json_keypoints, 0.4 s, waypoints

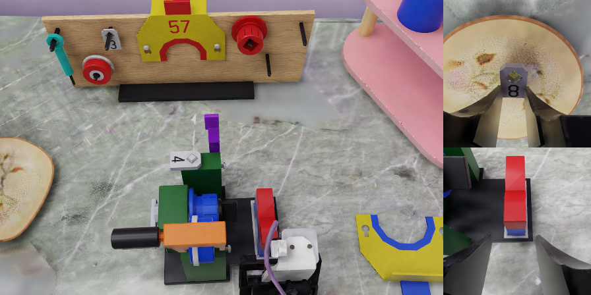R 186 -77 72, 93 5 -35, 5 -100 -1, 53. L 329 433 46, -9 27 -96, 92 39 3, 27. Camera 5 -10 706, 51 1 -86, 1 -100 -1
{"right": {"points": [73.5, -82.3, 113.9, 183.9, -40.0, 71.9, 187.4, -113.2, 71.2]}, "left": {"points": [339.8, 401.4, 161.1, 351.1, 442.7, 46.5, 307.5, 424.0, 45.3]}}

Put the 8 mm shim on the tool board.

{"right": {"points": [73.5, -82.2, 114.1, 183.9, -39.5, 72.0, 187.4, -113.5, 71.5]}, "left": {"points": [335.0, 315.6, 178.3, 381.5, 376.5, 84.2, 347.2, 378.7, 75.4]}}
